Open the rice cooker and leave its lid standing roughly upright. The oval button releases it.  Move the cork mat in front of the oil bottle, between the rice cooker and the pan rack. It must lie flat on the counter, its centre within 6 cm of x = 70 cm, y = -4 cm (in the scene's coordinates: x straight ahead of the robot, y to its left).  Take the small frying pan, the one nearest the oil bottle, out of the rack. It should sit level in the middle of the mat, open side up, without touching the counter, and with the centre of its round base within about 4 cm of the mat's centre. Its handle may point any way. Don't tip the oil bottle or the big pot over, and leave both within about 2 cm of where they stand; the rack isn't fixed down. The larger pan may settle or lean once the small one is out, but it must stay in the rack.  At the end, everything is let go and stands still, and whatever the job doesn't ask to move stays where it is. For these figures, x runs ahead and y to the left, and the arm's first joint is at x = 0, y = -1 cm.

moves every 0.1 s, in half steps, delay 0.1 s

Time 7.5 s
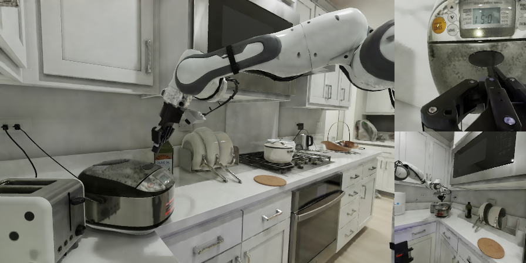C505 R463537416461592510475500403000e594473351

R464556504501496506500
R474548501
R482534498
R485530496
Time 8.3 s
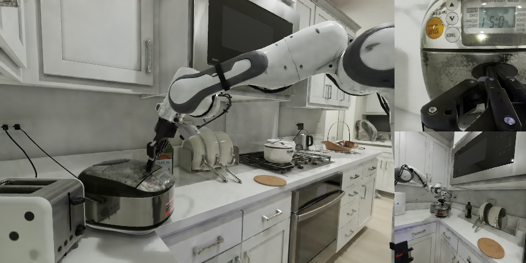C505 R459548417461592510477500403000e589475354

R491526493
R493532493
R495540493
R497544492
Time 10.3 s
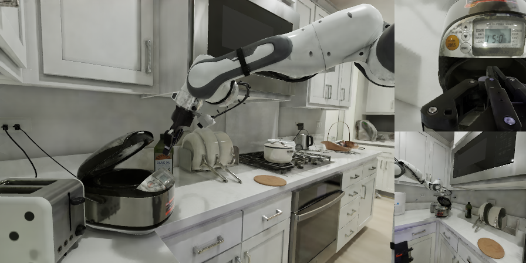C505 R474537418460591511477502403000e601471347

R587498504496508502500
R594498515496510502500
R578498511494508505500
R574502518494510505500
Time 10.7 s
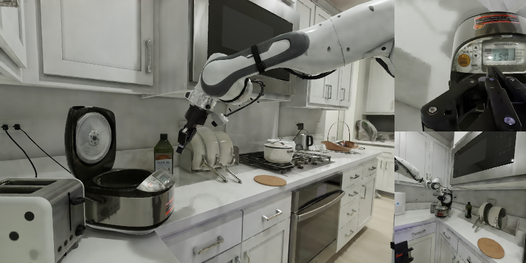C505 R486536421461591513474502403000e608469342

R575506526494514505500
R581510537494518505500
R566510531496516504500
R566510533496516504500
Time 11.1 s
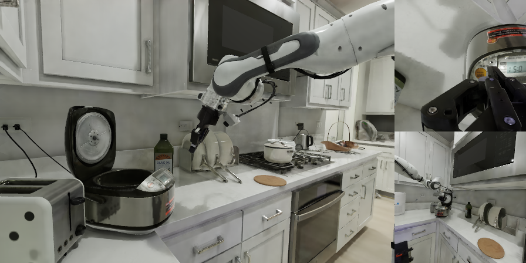C505 R497537427462591514468501405000e613469340

R567510537496516504500
R574512546496518504500
R561510539498516504500
R563510539498516504500
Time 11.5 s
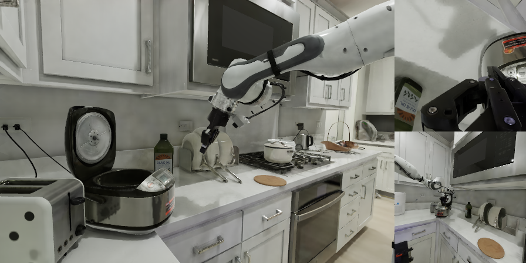C505 R507538434464592516460500408000e615469339

R563510543500518504500
R572510550500520504500
R561508543500516504500
R562510545502518504500
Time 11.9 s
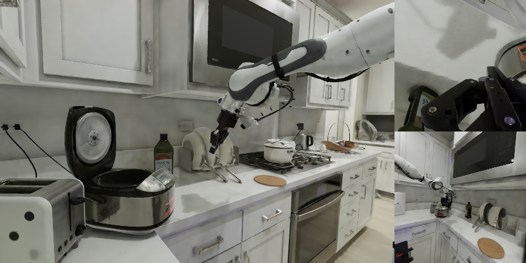C505 R516540441465592518453499412000e617469338

R564510549502518502500
R571512554502520502500
R560510548502518504500
R560510550502518504500
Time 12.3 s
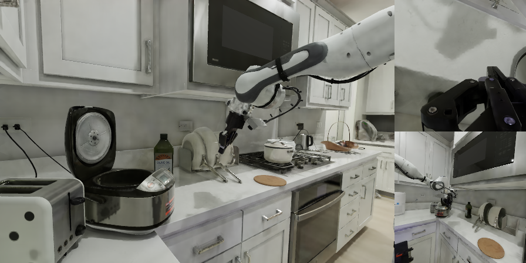C505 R526541448467592520446499416000e617469338

R562512551504520504500
R569514559504522502500
R558512548504518502500
R558512550502520502500
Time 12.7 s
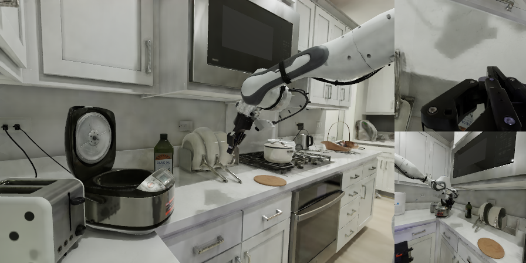C505 R536542455469592523440499420000e618469339

R559514556502520502500
R566516565502522502500
R553516556502520502500
R553516560502520502500
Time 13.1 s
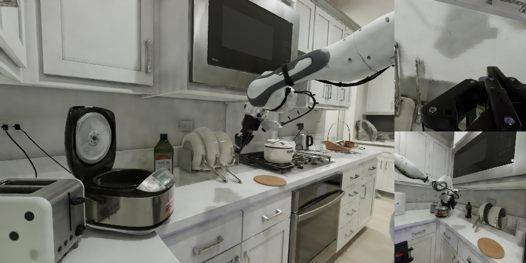C505 R546543462471592525434499425000e619469339

R556514564502522502500
R562512571502524502500
R552510565502522502500
R552510567502522502500
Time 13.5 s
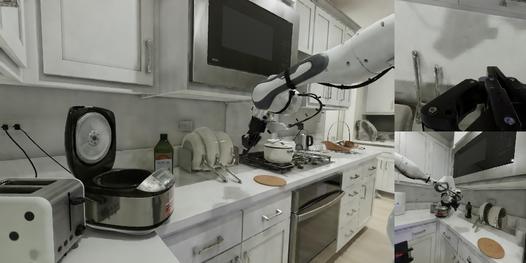C505 R555545469473593527428499431000e618469341

R554510570502522500500
R563512577502524500500
R552510569502522500500
R554510570502522500500
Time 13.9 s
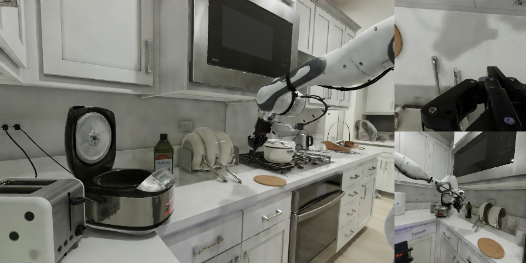C505 R565547476475593528423499436000e617469345

R556510572502524502500
R563512577502526502500
R552510567502522502500
R552512569502522502500
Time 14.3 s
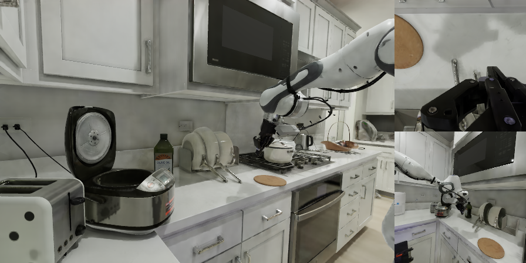C505 R575548484478593530418499443000e616470349

R553510573502524502500
R559510578502526502500
R548510569502522502500
R544510565502520502500
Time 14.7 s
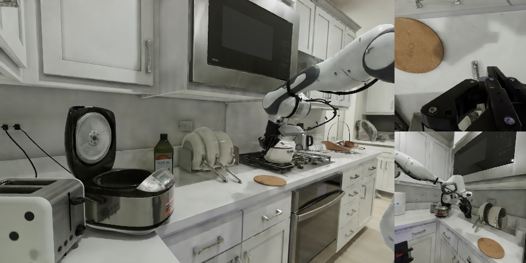C505 R584550491482593531413500450000e615471354

R533508559502520504500
R528506555502518504500
R524506550502516504500
R519504544503516506500
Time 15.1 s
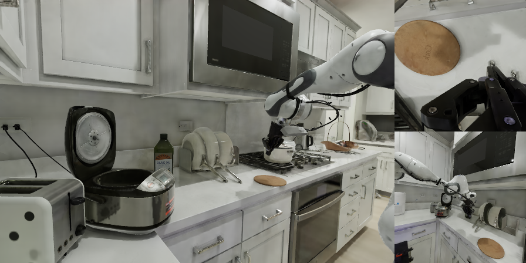C505 R591551497485593532411501455000e614472358

R512504539503514506500
R510502535503514506500
R508502533503512506500
R508502531503512506500
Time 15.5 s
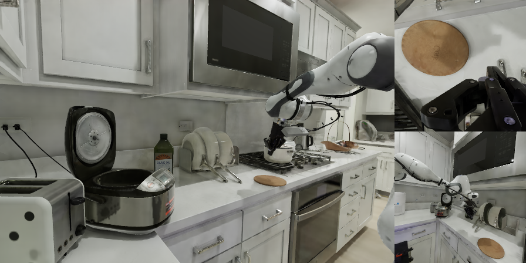C505 R594551500486593533409502458000e613472360

R508504531503512506500
R503502528503512506500
R499502524503510506500
R495500523503508506500
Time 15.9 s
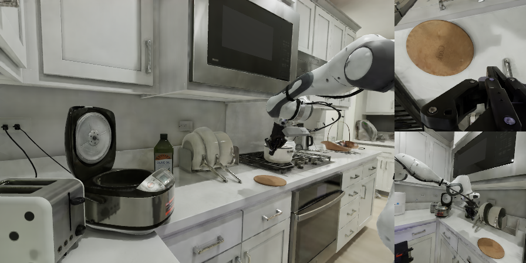C505 R596552502487593533408502460000e613473362

R494500521503508506500
R494500519503508506500
R494500517503508506500
R494502517502506504500
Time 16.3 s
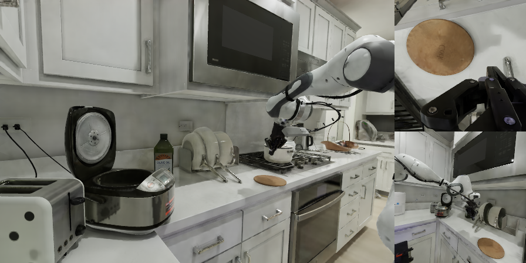C505 R596552503487593534408501461000e613473363

R495502513
R495500507
R496500502
hold
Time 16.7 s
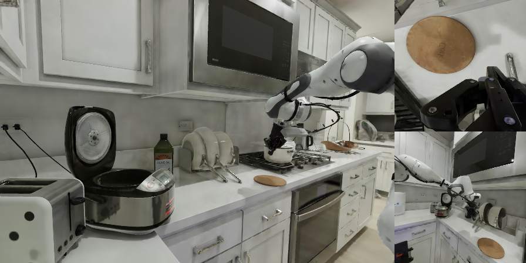C505 R596552504486593535407500463000e612473364

hold
hold
hold
R512514521502514500540
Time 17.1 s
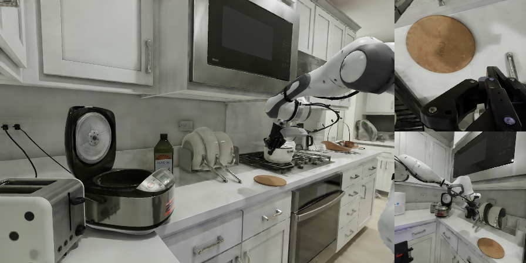C505 R596552505486593535407500463000e612473364

R525530543506526499540
R528536549506528499540
R533546561506534497540
R536550568506538495540
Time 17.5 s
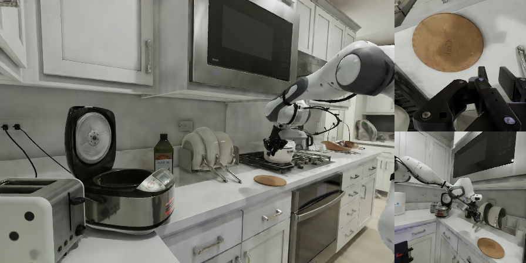C505 R598555509489592539403499474026e611475367

R533542563503534494540
R536544568505534493540
R540544572505538493538
R537538564505534493528
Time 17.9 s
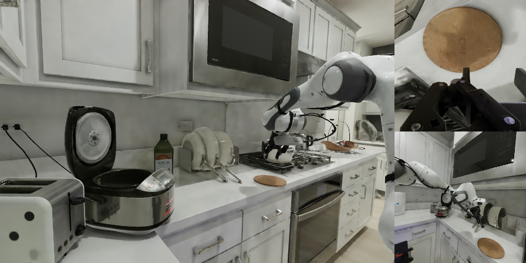C505 R603562518496591542400499492062e608478374

R540542568505536493519
R541544574507538493510
R538538566505532491500
R540542570505534491500
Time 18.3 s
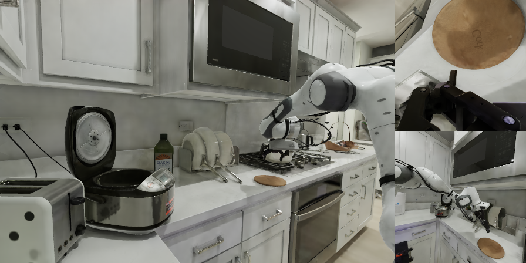C505 R608568527504589545401499511086e604483382

R541546576507538491500
R538538568505534493500
R540544572507536491500
R543546578507538493500
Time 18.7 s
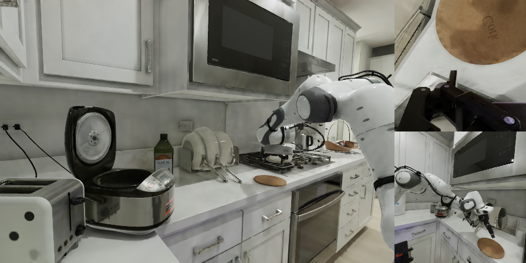C505 R612574536513588546404499529086e600491391

R540540568505534491500
R542546572505536491500
R544550571503540494500
R539542558501534494500
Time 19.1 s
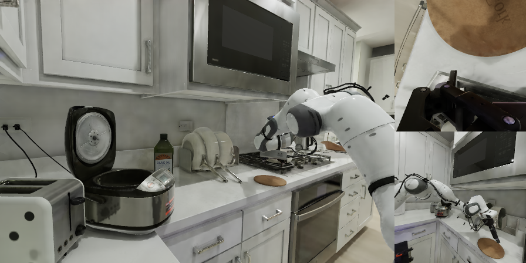C505 R617580545522586546411498546086e596501399

R536546554501524494500
R535548546500516496500
R537546540498512496500
R531534529496508498500
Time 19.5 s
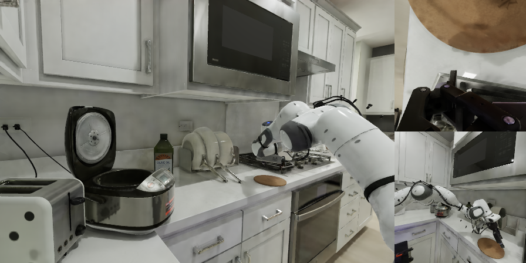C505 R621586552530584545417499556086e595511406

R527530523496506500500
R520528518
R518528514
R515528510
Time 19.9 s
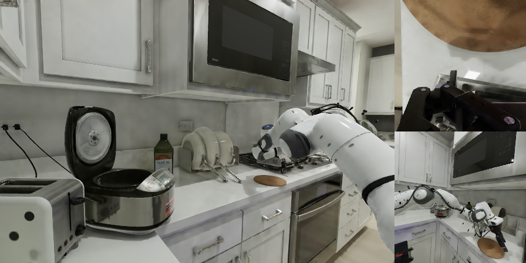C505 R623590556531583545418500558086e596517409

R515528508494502503500
R515528506494502503500
R515526506494502503500
R515524506494502503500
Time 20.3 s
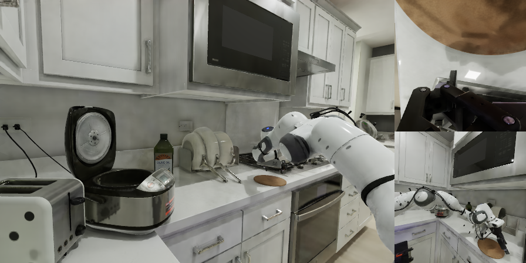C505 R624593558532583545418500558086e597520411

R512520503494502503500
R510514501494502503500
R510512499494502505500
R510510497494502505500
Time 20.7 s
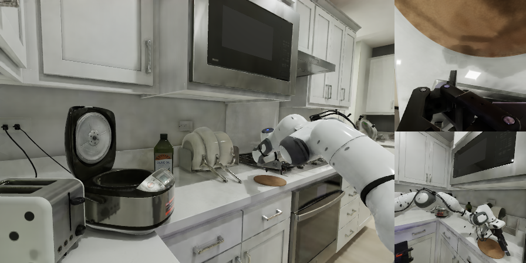C505 R625594559532583545418500558086e597522412

R509508495494502505500
R509508495494502503500
R508508497
R506504499
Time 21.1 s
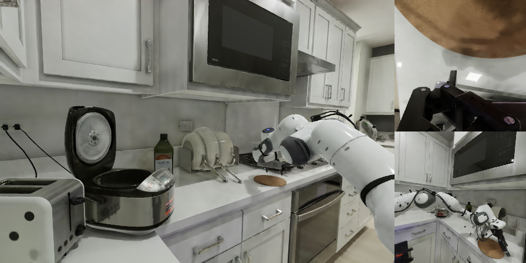C505 R626595558532584544419500558086e598522412

R502504500
hold
hold
hold
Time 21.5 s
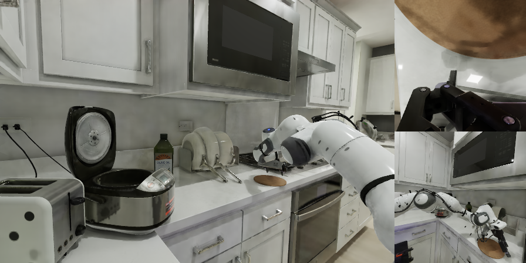C505 R626595558531585543419500559086e599523413

hold
R502504498
R502508498
R502514498
R502516498
R502518500
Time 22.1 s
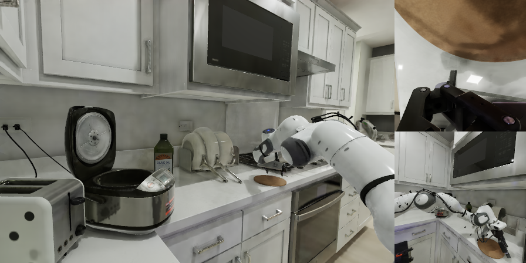C505 R626597558531585542419500559086e599523413

R500518500
R500516502
R500516504
R500516504
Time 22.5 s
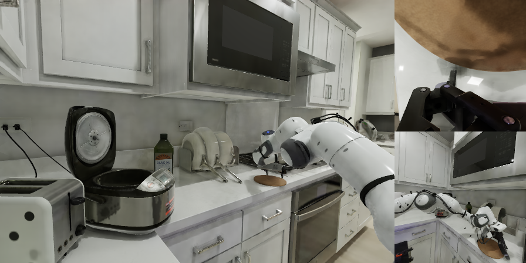C505 R626599558532585541419501559086e599524413

R500518504
R500524504
R500500500500500500500
hold
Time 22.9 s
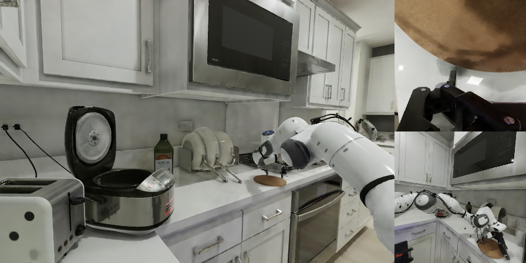C505 R626600558532585542419501559086e599525413

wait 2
R493500491
R486500479
R478500468496500502500
R471500459494500505500
R470502447491500507500
R469502441489502507500
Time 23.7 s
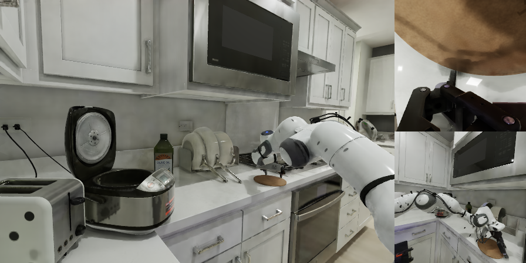C505 R623600557531586541419501558086e598523413

R468502435487502510500
R466502431487502510500
R464502430485502512500
R464502428485500512500
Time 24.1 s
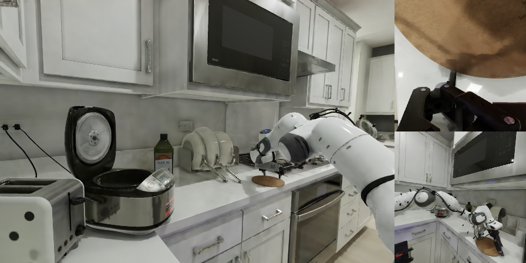C505 R619600552529588537419502558086e596519411

R463500426485500512500
R463500424485500512500
R463500426485500512500
R468500429485500512500
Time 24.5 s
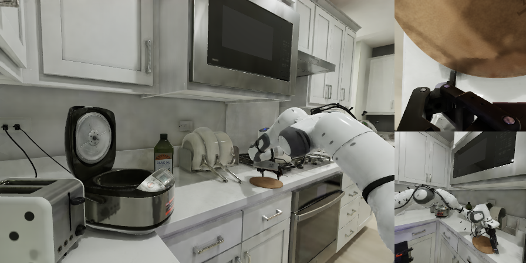C505 R615600546526591532419502559086e595515408

R471500437487500512500
R480500448491500509500
R483500454493500509500
R485500455493498507500
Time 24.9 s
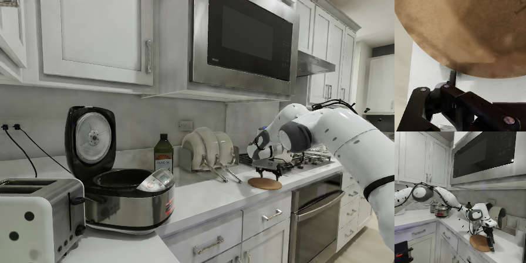C505 R611600541523593528419502559086e594511406

R483500456493498507500
R483498456493500507500
R483498454493500509500
R483498458493500509500
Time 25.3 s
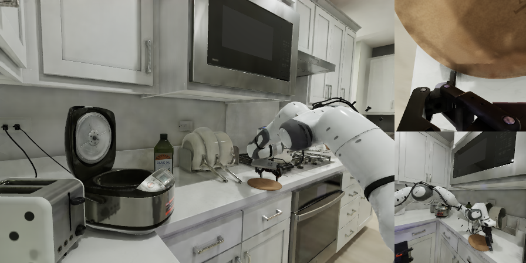C505 R610600539522594526419502559086e594510405

R488498461495500507500
R490498467495500507500
R493500471496500504500
R495500472496500504500
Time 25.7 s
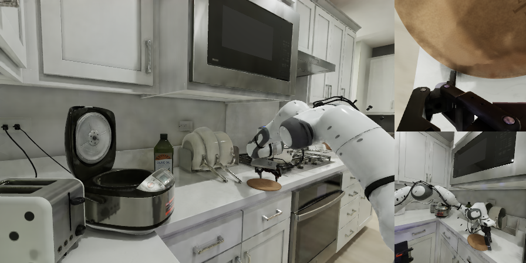C505 R609600537521595525419502559086e594509404

R495500472
R495498472
R497498476
R500500480
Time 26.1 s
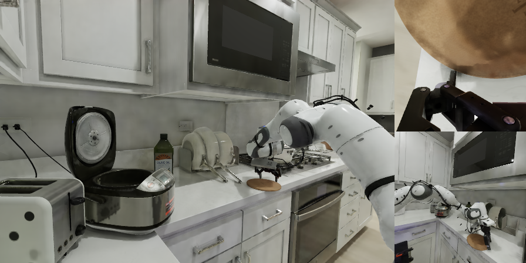C505 R608600536520595524419502559086e594508404

R503502488
R506504495
R504504502
R505502506
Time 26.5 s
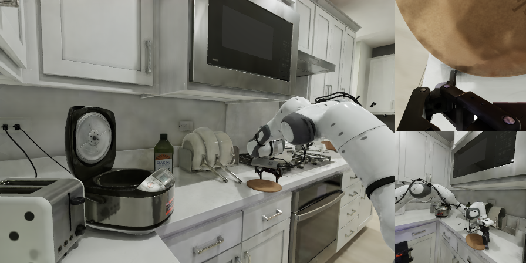C505 R608600533518596523419502559086e594505402

R503500508
R501500508
R501500508
R501500508
R501502506
R501502506
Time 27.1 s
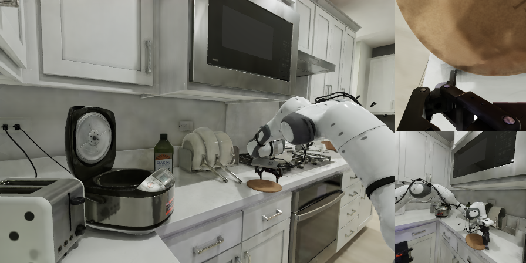C505 R608600533519595523419502559086e593505402

R500504504
R500504504
R500504504
R500502504
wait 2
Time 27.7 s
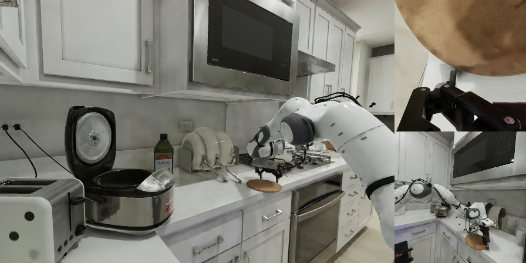C505 R608600533519595524419502558086e593506402

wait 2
R489498489498500504500
R479500476497502508500
R471500461493504509500
R468500445489506509500
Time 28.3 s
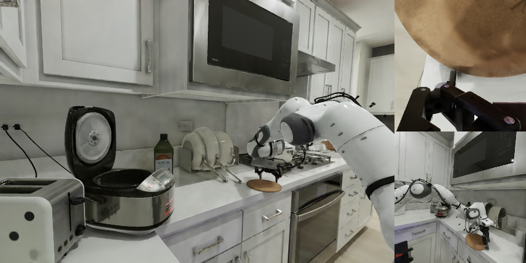C505 R607600533518596524419501559086e593506402

R468498431487512510500
R471496419487518512500
R474496412487526512500
R475496408487530512500
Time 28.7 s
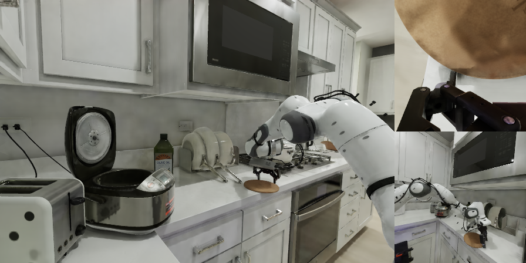C505 R603601529516597521421500562086e592504400

R477496406487536512500
R475496406487538512500
R473496406489542509500
R474496408489542509500
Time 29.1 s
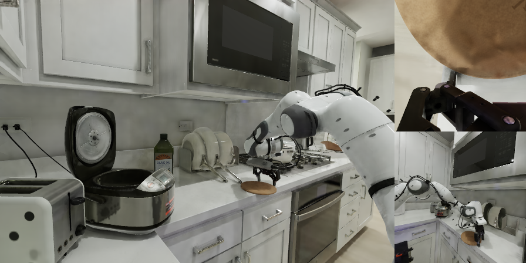C505 R600601521515598515431499573086e590500396

R468496411491542507500
R464496414493542507500
R459496420494538505500
R455496425494536505500
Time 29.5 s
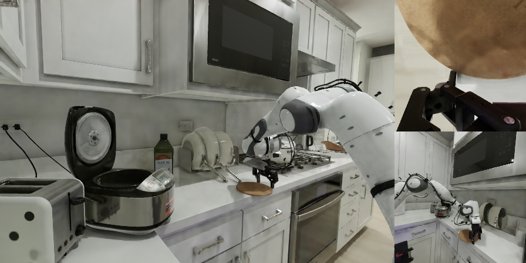C505 R595601513515598511446498584086e588496392

R454494431494530503500
R453492437494524503500
R452492445494518503500
R452492449494514501500
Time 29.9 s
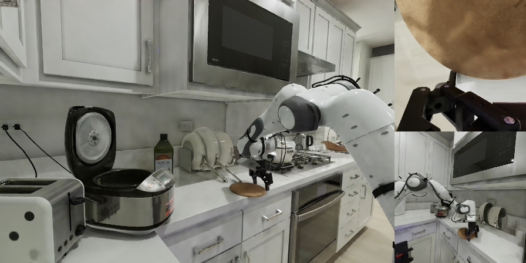C505 R587601508515598510456498590086e585495389

R446492454494510501500
R439492457496508502500
R435494457496508502500
R439496457494506501500
